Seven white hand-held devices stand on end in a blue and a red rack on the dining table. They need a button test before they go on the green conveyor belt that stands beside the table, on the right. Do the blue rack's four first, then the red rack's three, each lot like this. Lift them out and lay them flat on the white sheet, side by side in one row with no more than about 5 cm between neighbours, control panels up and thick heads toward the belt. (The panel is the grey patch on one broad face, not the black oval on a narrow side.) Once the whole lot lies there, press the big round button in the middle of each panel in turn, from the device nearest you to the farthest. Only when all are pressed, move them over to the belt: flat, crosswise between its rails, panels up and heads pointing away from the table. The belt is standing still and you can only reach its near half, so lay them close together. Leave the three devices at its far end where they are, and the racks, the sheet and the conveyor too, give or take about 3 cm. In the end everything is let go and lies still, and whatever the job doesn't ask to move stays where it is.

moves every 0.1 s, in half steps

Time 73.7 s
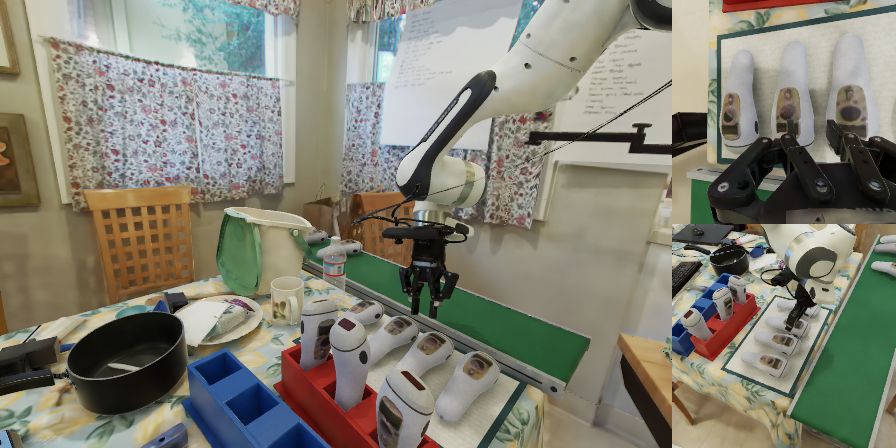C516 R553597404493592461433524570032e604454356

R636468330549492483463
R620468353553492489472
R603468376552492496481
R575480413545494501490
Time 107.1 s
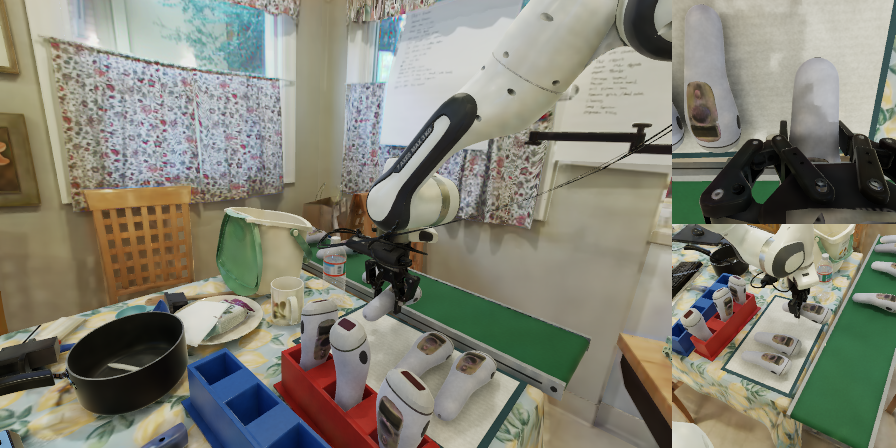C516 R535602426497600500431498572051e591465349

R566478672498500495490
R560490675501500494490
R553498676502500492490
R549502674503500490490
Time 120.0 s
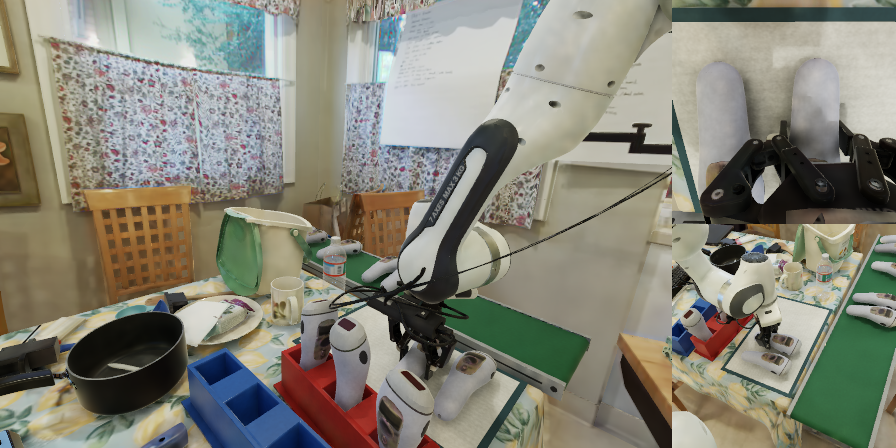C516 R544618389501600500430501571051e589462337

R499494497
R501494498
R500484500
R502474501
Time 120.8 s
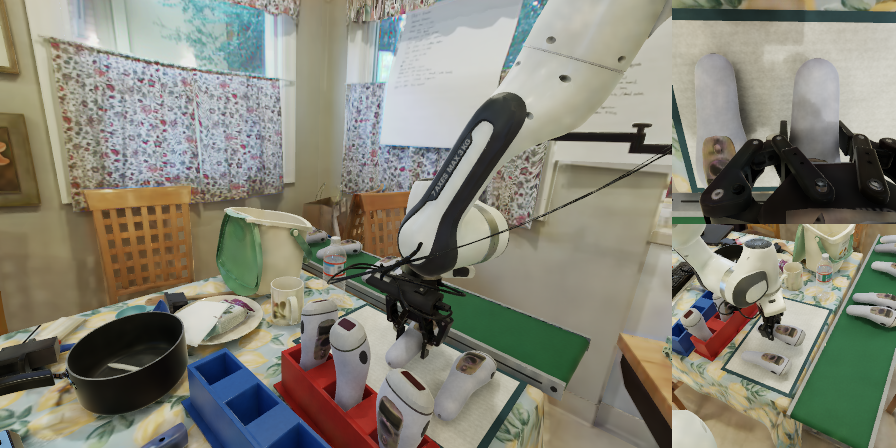C516 R543607396498600501429498571051e593456337

R561424624497504496490
R567452648498502495490
R569478662497502494490
R562496672497502494490
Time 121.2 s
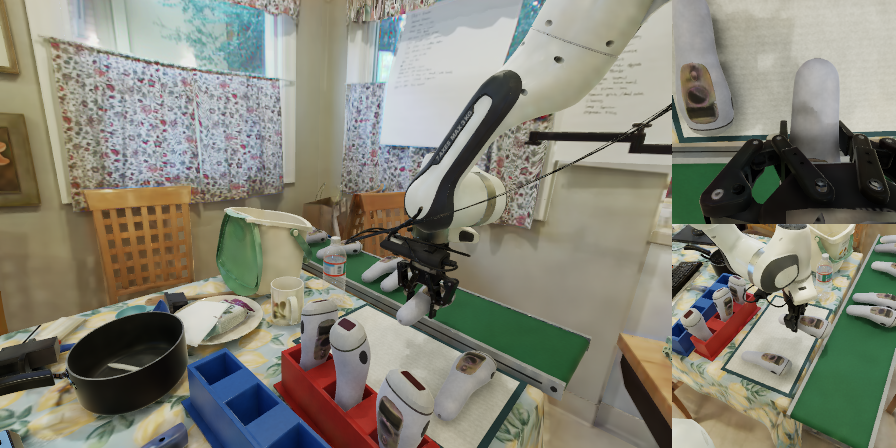C516 R552598417497600501431498573051e598453345

R554506677498500495490
R550514682499500493490
R547518682499500493490
R545522681500498491490
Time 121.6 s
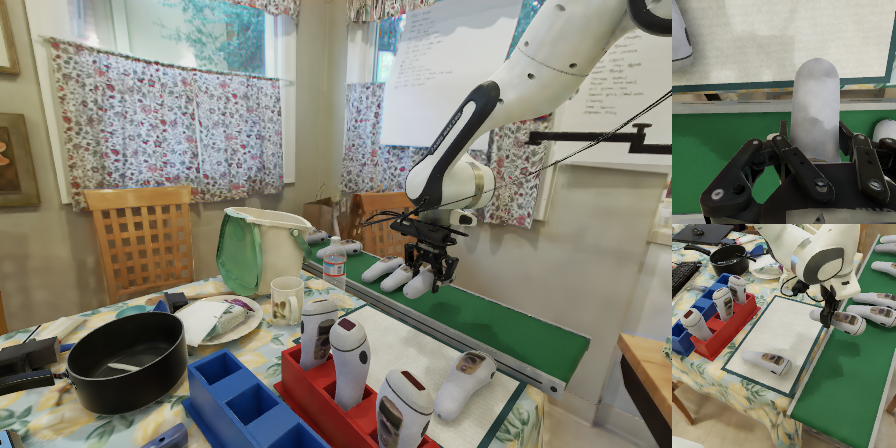C516 R561596442496600500433497574051e600458358

R538524664500498491490
R532526645500498491490
R520544605498498490490
R510562573498498490490
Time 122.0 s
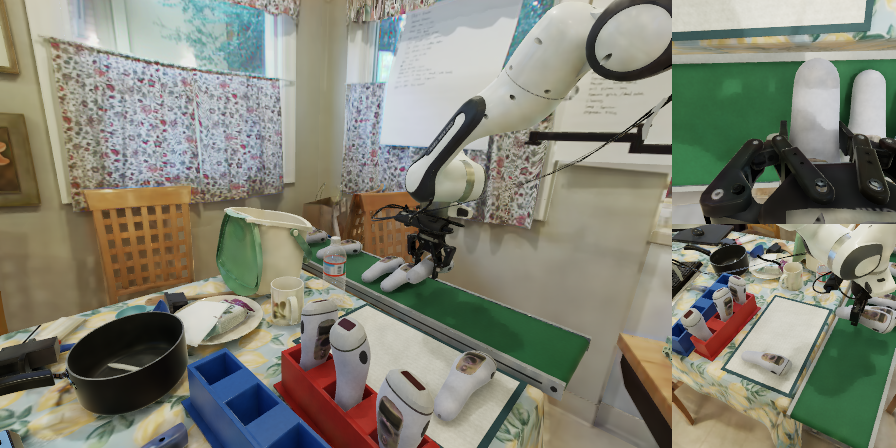C516 R567597462496600501433497575051e602466368

R502568539498496490490
R496570521497496492490
R494554508498496495490
R492536507
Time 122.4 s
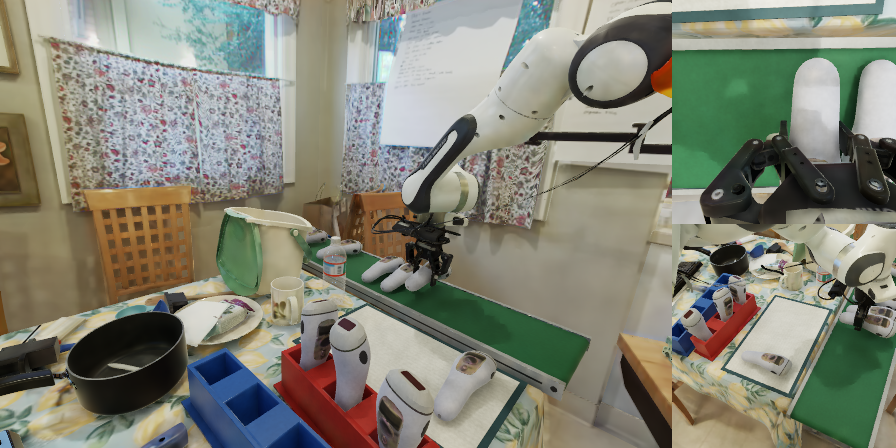C516 R567605465499600500433499574051e600473371

R494520508
R495514509
R496512507
R499514506
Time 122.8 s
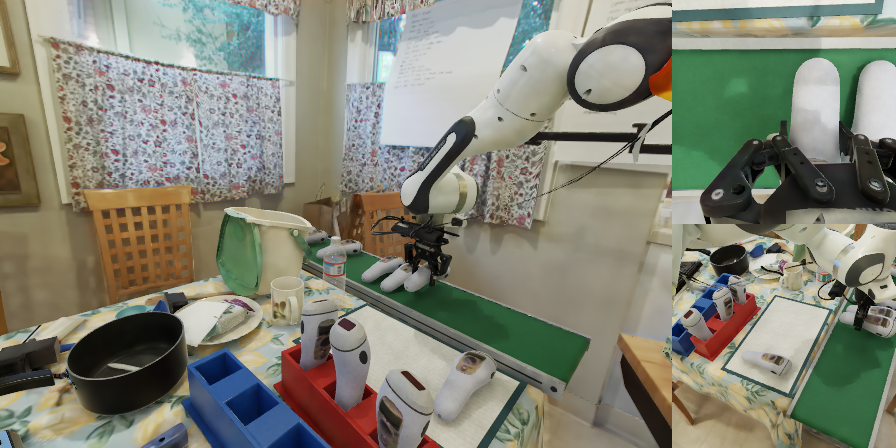C516 R567605465499600501432499574051e600474372

R498516504
R499514502
R500510500
hold
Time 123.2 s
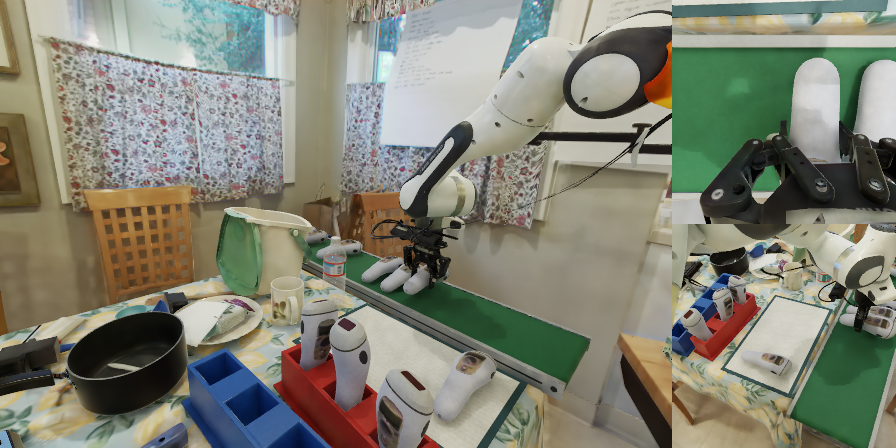C516 R566607466499600500432499573051e600476372

hold
R501494498
R501494498
R503496499
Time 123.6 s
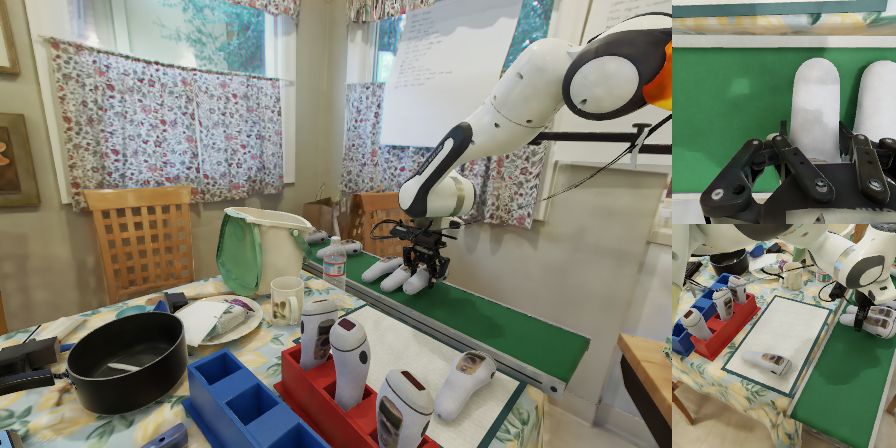C516 R566607466499600500432500573051e600476372

R504496497
R504496497
R504496497
R502496496
R502496496
R502496496
R502496496
R502496496
R502496496
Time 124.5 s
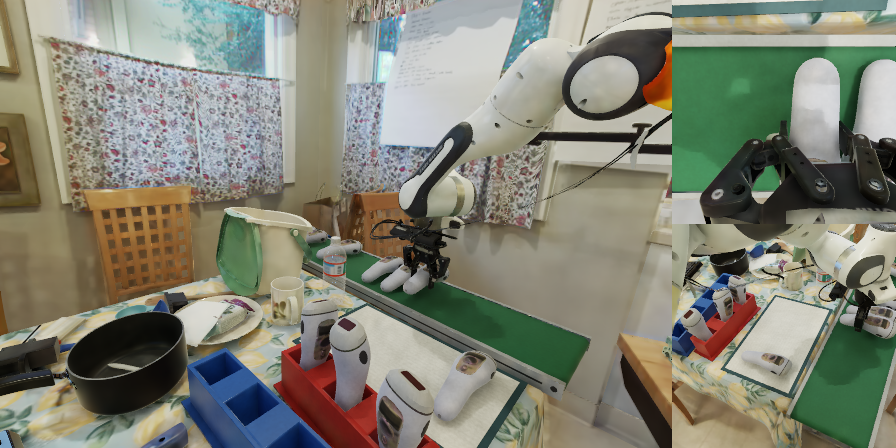C516 R566607466500600500432500573051e600476372

R502496496
R502498496
R502498496
hold
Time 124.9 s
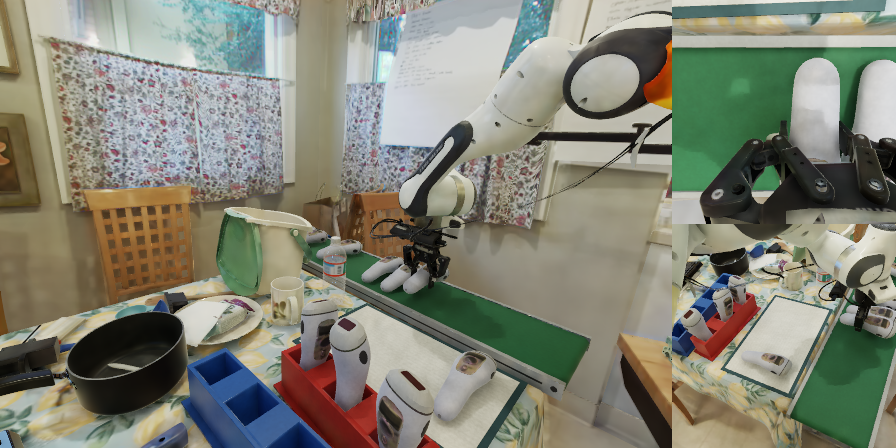C516 R566607466500600500432500573051e600476372

hold
hold
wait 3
R497518501
R498534504501502498490
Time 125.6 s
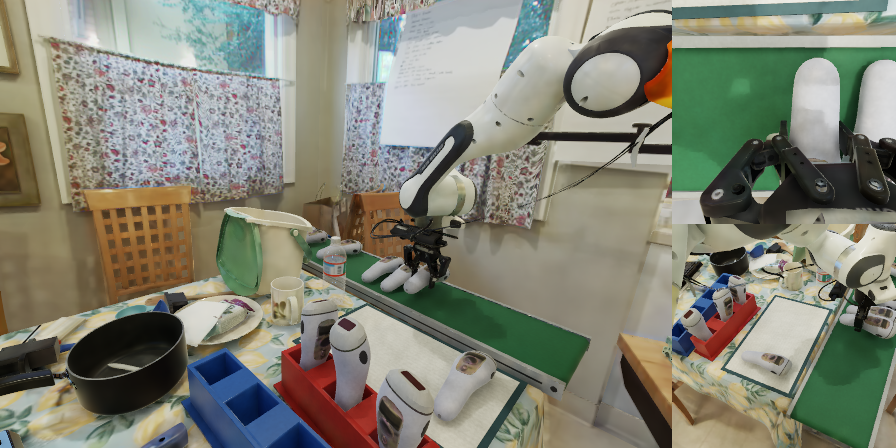C516 R567607465500600500432500574051e600476372

R497542505
R498548508
R496544512
R493536517
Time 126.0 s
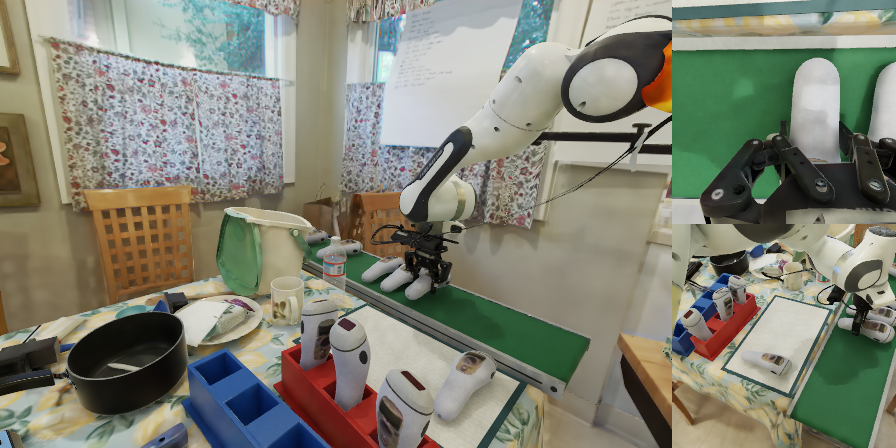C516 R568610463501600498433502574051e599477372

R489526521
R487520525
R485518524
R488518523
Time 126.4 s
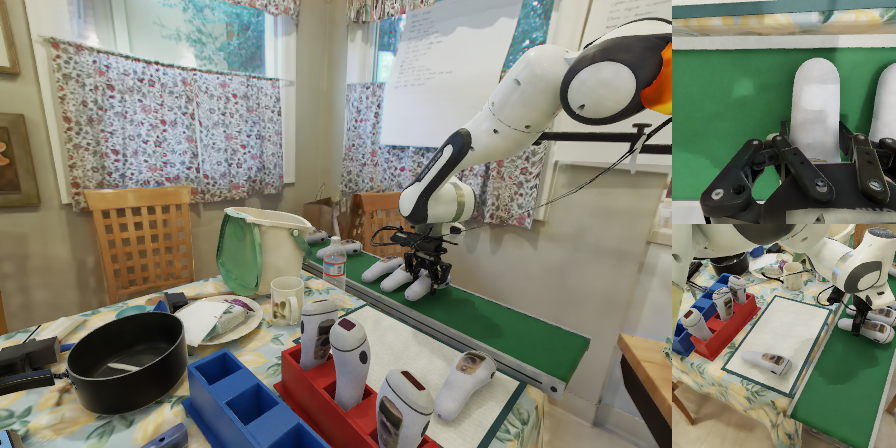C516 R567611464501600499433502574051e599478373

R490520520504502502514
R494516515501502503514
R496510512501502503514
R497504505499500502508
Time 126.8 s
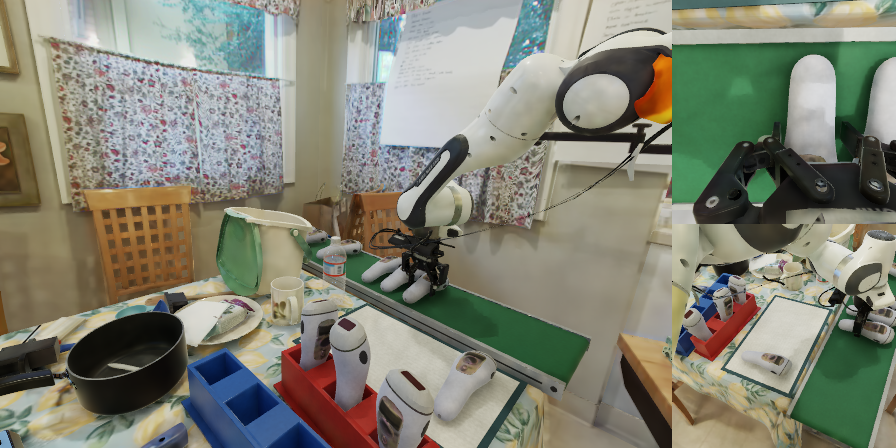C516 R567613467501600501433500574065e599481374

hold
R497502494
R497502492
R499502493
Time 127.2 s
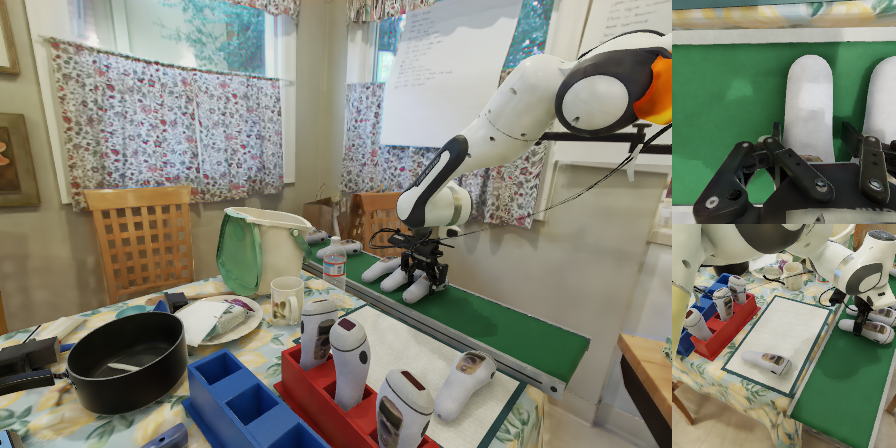C516 R566613467501600500433500574065e599481374

R501502494
R503500495
R502500496
R505494494499500502511
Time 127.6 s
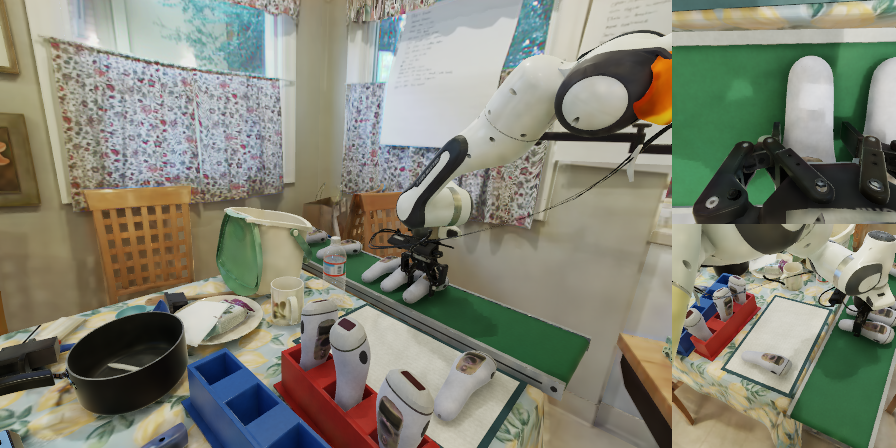C516 R566614467500600500433500574067e599481374

R506490492499500502511
R506480492500500500508
R509470491
R509458491
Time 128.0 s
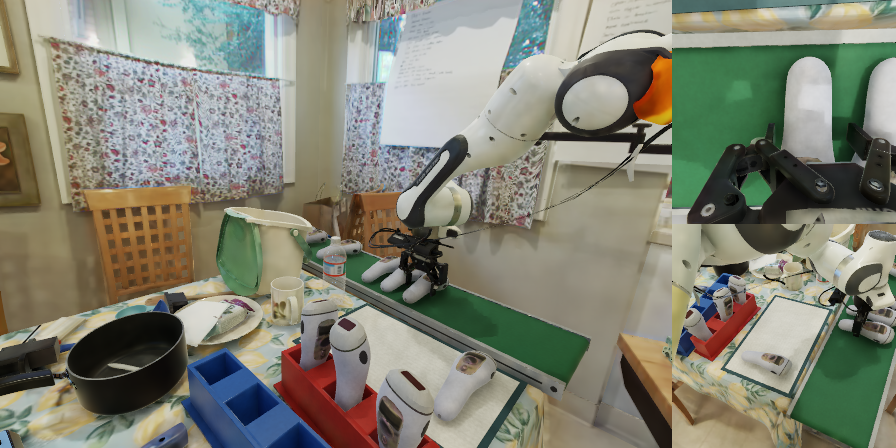C516 R566613467500600500434500575076e599481374

R510448489
R513426484
R515410476
R514416442
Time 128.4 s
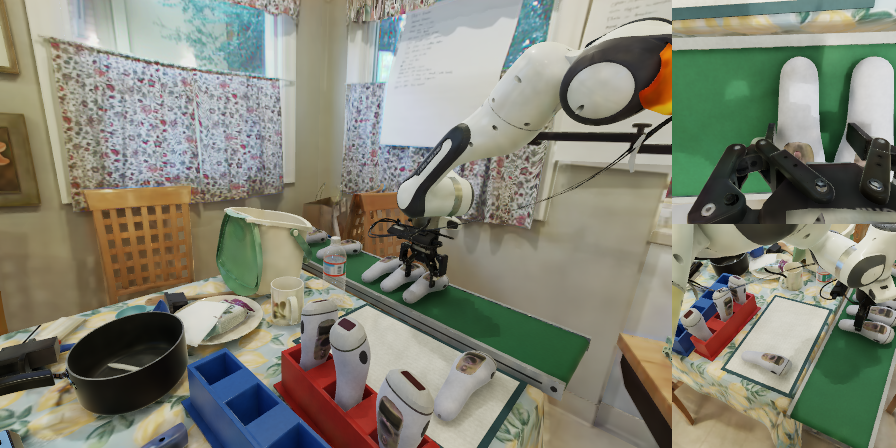C516 R565606468498600501434498575076e600476372

R513432410497496496500
R514454361498494495500
R515472325498494495500
R516480301501494494500
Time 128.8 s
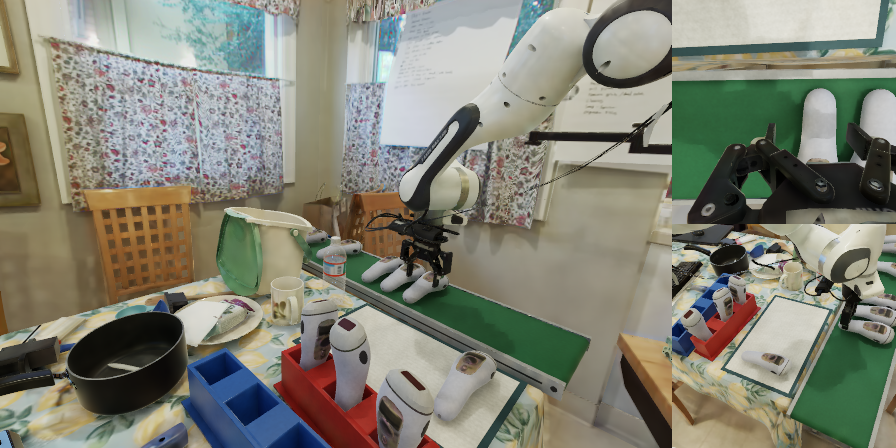C516 R563601452499600499432500574076e599466364

R518480288502496496500
R519478287
R521474287503500499500
R520472289
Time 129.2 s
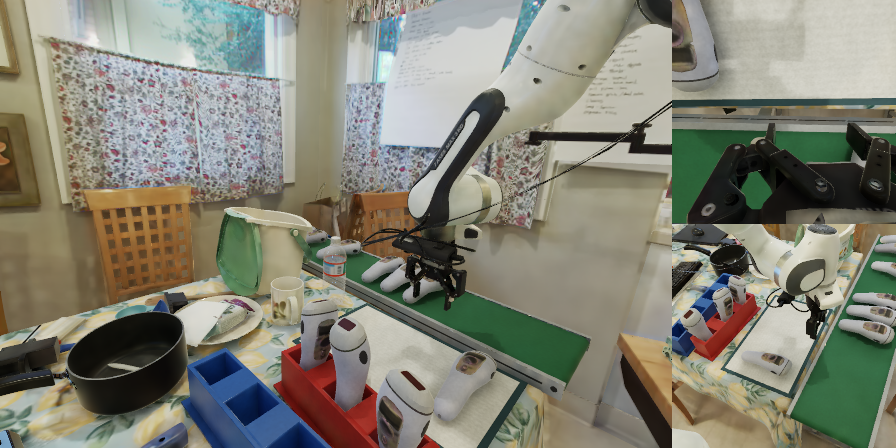C516 R561602424501600499430501572076e598455349

R519472291502500501500
R516474292
R515476294501498503500
R515476307
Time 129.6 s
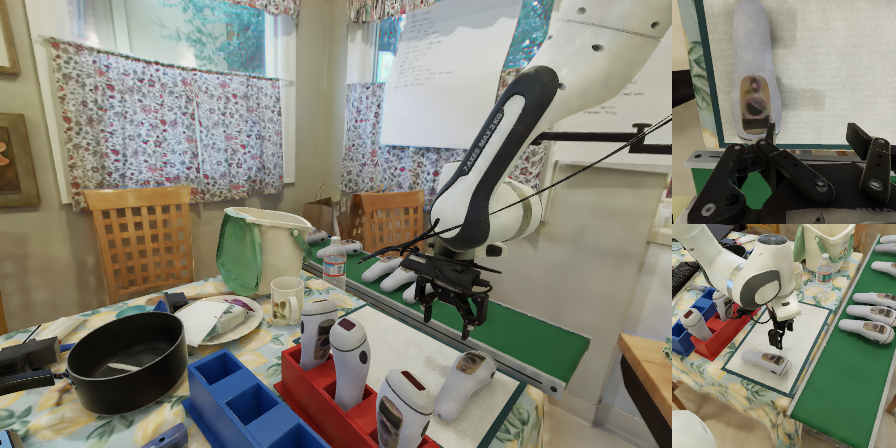C516 R560601394502600499429502570076e601447336

R515476323
R517478364
R518478401503500504500
R517484446
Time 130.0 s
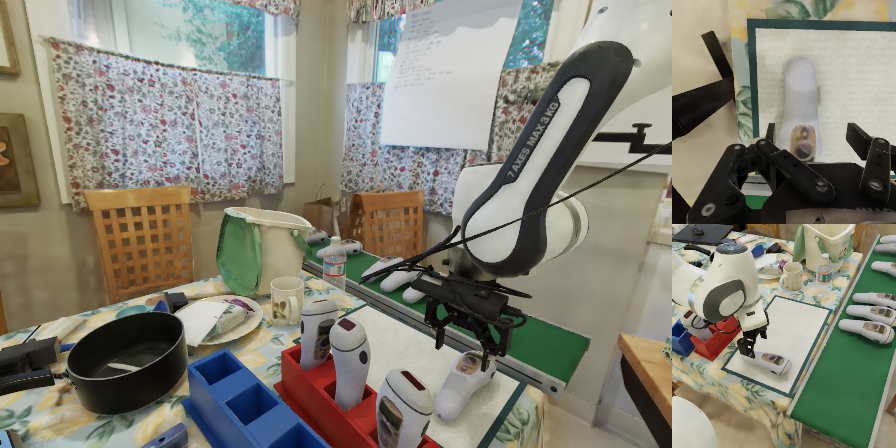C516 R560601374502600499428502569076e604443328

R518490473
R516492490
R514490494
R512490495
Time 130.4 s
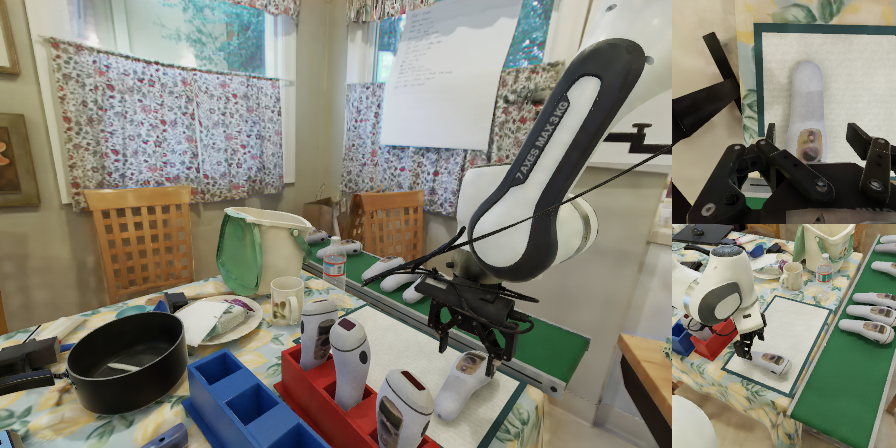C516 R561601373502600499428502570076e604442327

R512490495
R512490495
R512490495
R510490494
R505490494
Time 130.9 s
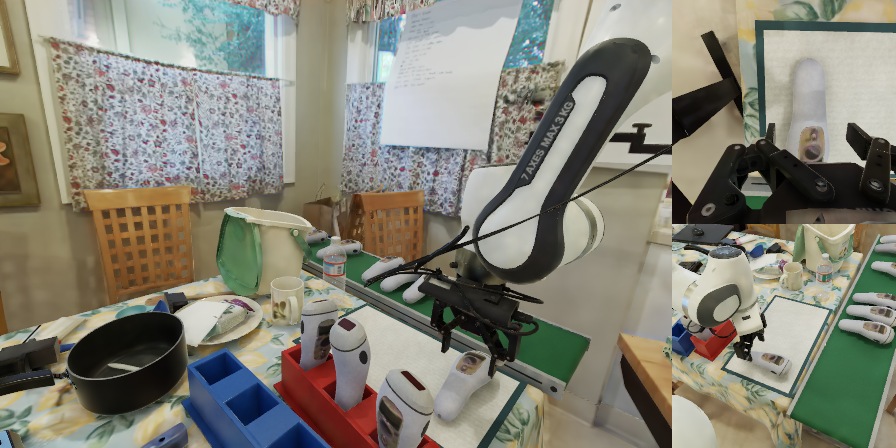C516 R562601372501600501428500570076e605441327

R503492495
R501494498
hold
hold
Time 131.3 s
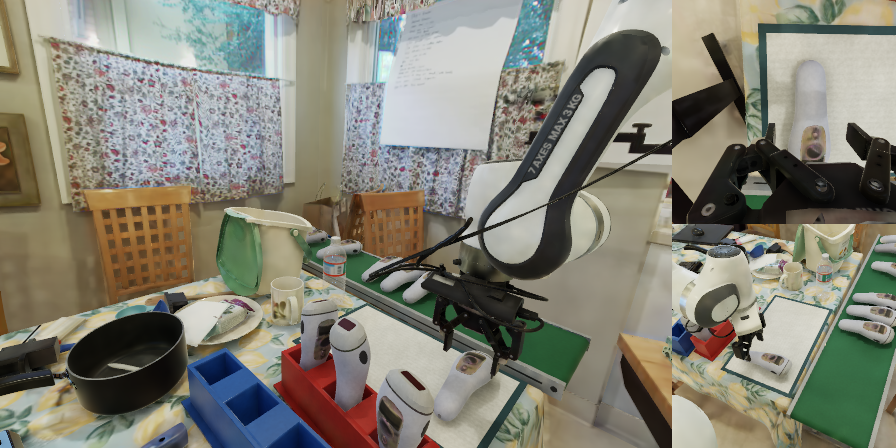C516 R562599372500600500428500570076e606440327

R499504502
R499504502
R499504502
R499504502
R499504502
R499504502
R499504502
R499504502
R499504502
R499504502
R498504504
R498502504
R498502504
R496502503
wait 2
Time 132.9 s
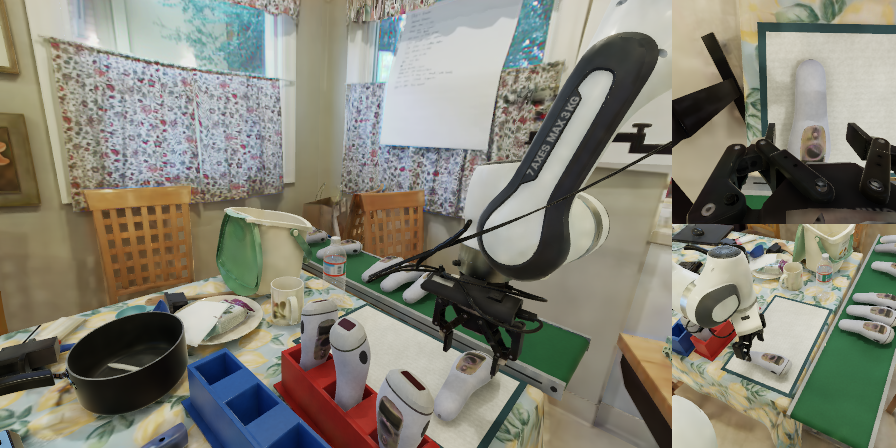C516 R562600372500600500428500570076e606441327

hold
hold
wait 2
R496512503
R491526509
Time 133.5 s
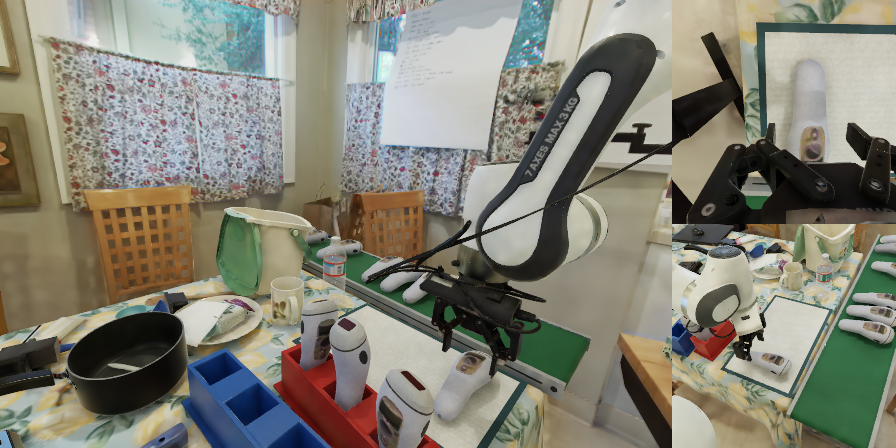C516 R562600372500600500429500570076e605441328

R490552511
R491574513500502500500
R494586511
R497588510
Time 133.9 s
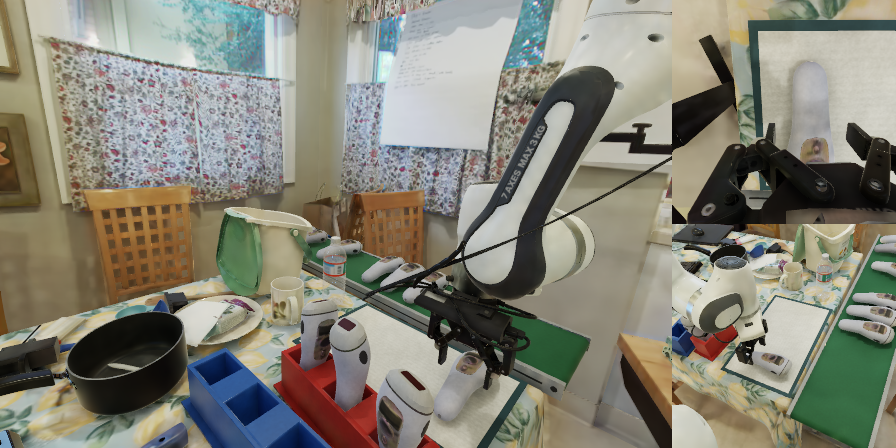C516 R561609373501600499430501571076e600447331

R498572508
R496556507
R494532508
R493514505
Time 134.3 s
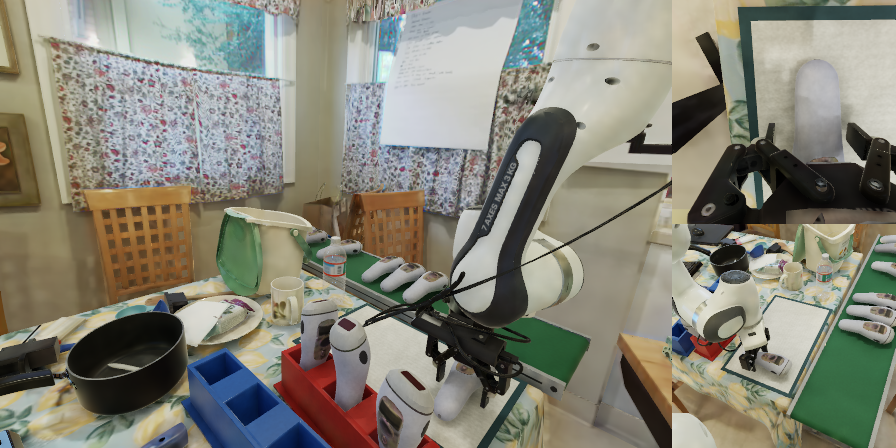C516 R561618373502600499430502571076e594454335

R493502505
R495498504
R498496504501496503460
R501496503501496503460
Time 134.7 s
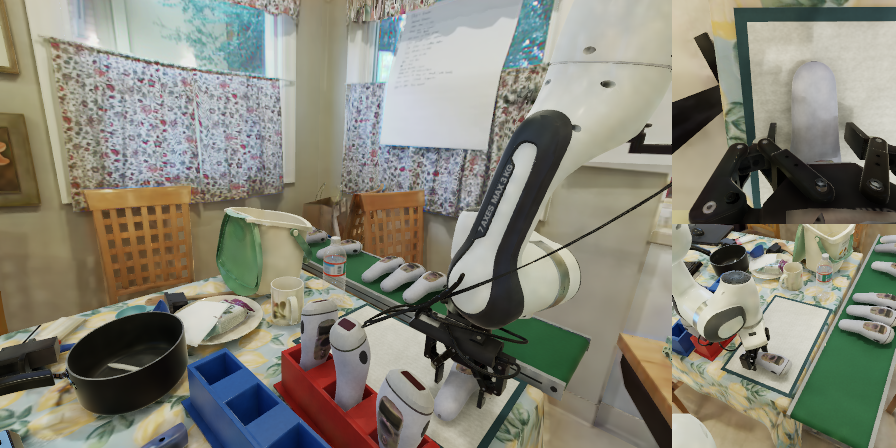C516 R560618373501600499430501571068e594454335

R501498503502498501460
R501498503502498501460
R500498500502500501460
R503498499500500500460
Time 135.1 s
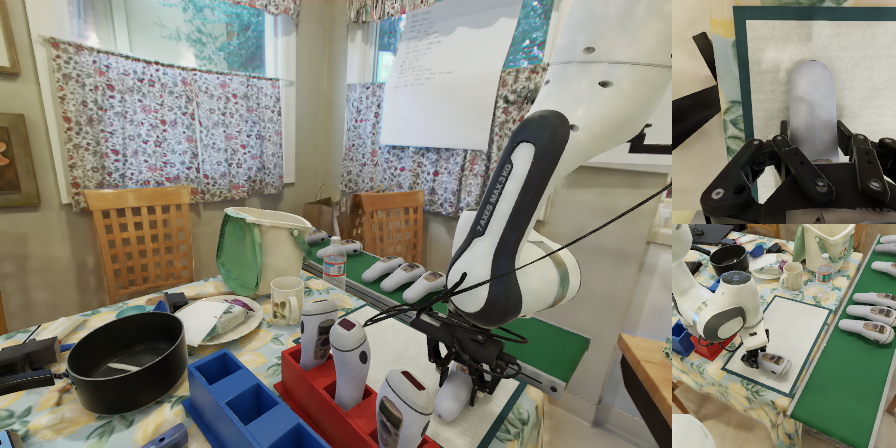C516 R560618374500600500429500571051e594454335

R503498499500500500460
R503498499500500500460
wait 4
R503486499
R503476499
R506442514
R509410530
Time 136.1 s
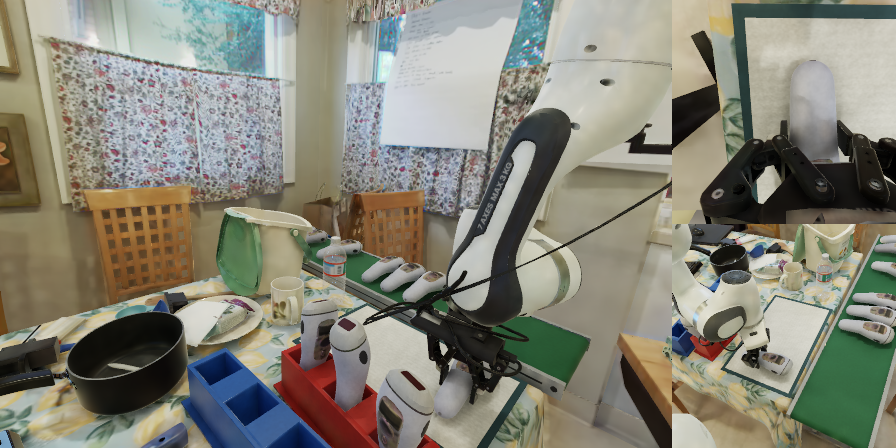C516 R561616375500600501429499570051e595453335

R519392564502500501490
R526386588501502503490
R538410617500504504490
R548436638500506504490
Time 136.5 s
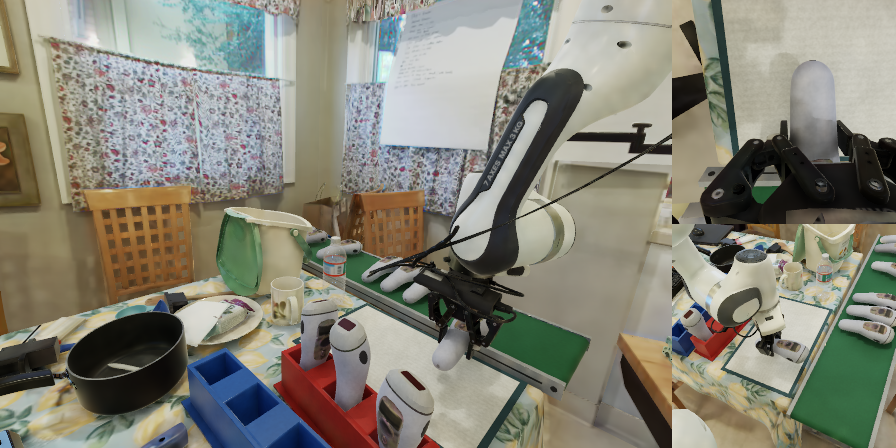C516 R563603391498600504430495571051e602446336

R553462654
R551480666501502503490
R542486675
R535494679503500504490
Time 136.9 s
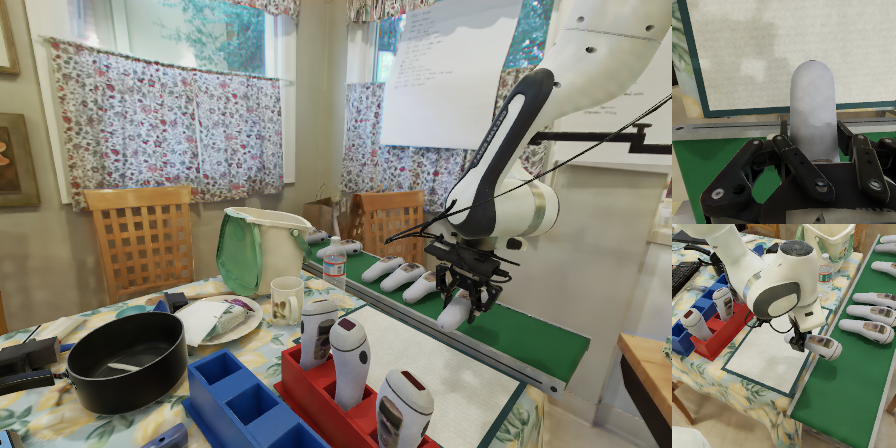C516 R572599415494600506432492573051e606446347

R532500681
R530504680504500502490
R523510663
R519512645504498502490
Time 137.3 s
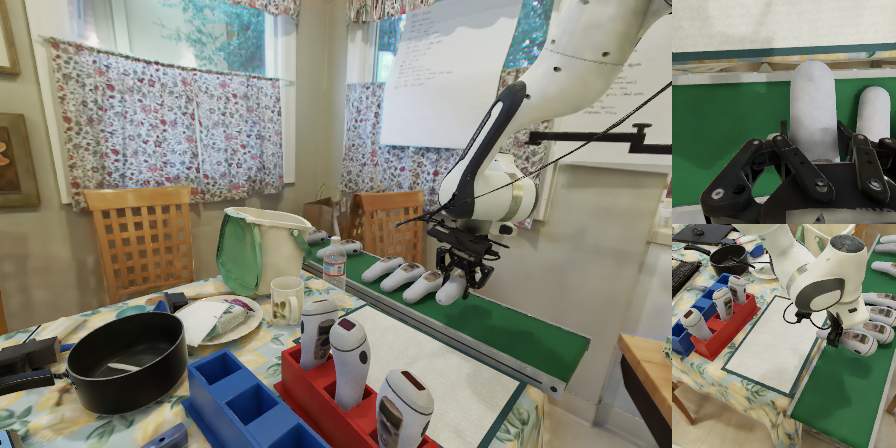C516 R579598439492599509434488574051e608451358

R509530604
R499546572
R490554537
R483552520
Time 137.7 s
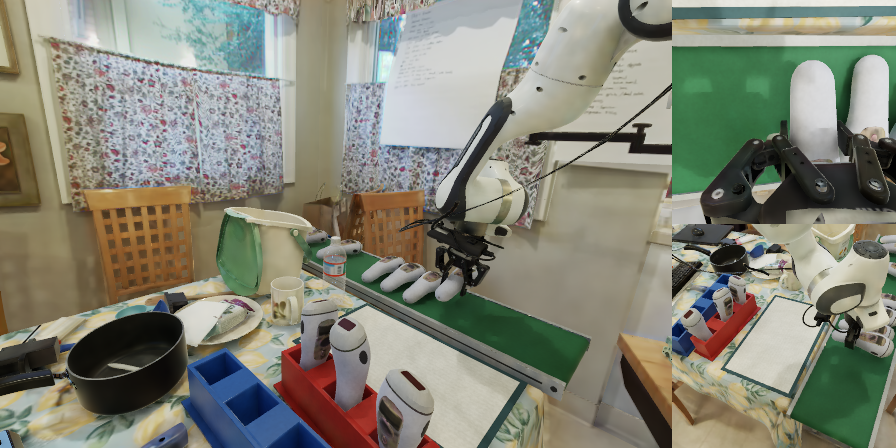C516 R582603449492599510433487573051e607456365

R480536512
R482520513
R485506515
R487500516
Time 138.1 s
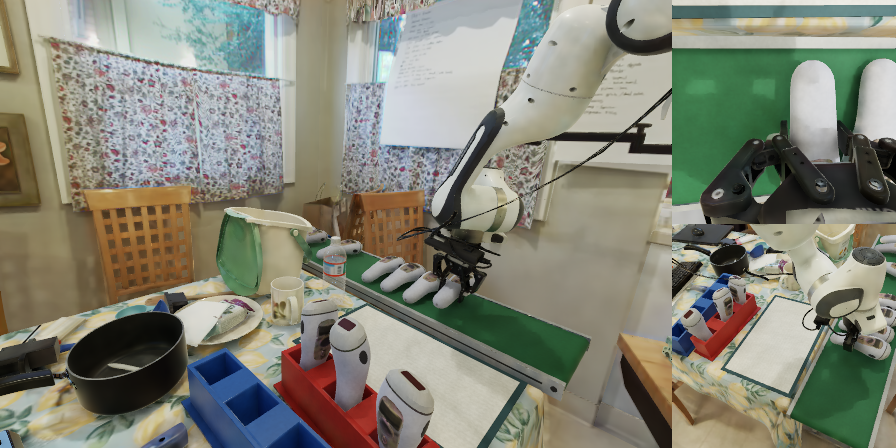C516 R581607449492599509433488573051e606460367

R488498514
R489498512
R492500511
R495502506
